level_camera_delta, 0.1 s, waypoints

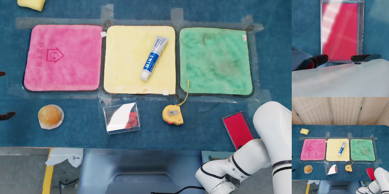R 369 845 64, -13 93 33, 93 0 36, 43, tips -11 90 131, -22 125 149, -26 80 94, -40 82 78, -56 83 70. L -372 646 183, 51 71 48, -8 -52 85, 101, tips 17 70 144, 29 160 145, 28 79 83, 42 83 73, 66 78 80. Camera 871, 1 96 27, 100 -1 0

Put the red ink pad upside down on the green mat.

R500501499502502501558t498488511i503523501
